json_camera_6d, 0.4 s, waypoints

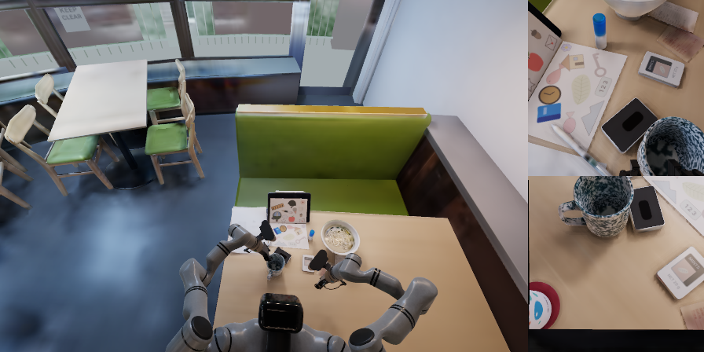R 259 493 1128, -15 54 83, 69 -54 48, 33. L 26 389 1209, 38 50 78, 28 74 -61, 35. Camera 1288, 2 -64 -76
{"right": {"position": [0.259, 0.493, 1.128], "rotation": [-0.707, -0.645, 0.290, 0.690, -0.541, 0.481], "gripper": 0.033}, "left": {"position": [0.026, 0.389, 1.209], "rotation": [0.880, -0.454, -0.138, 0.283, 0.736, -0.615], "gripper": 0.035}}

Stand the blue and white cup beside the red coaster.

{"right": {"position": [0.259, 0.493, 1.128], "rotation": [-0.707, -0.645, 0.290, 0.691, -0.541, 0.480], "gripper": 0.034}, "left": {"position": [0.044, 0.401, 1.234], "rotation": [0.879, -0.451, -0.157, 0.271, 0.742, -0.614], "gripper": 0.035}}
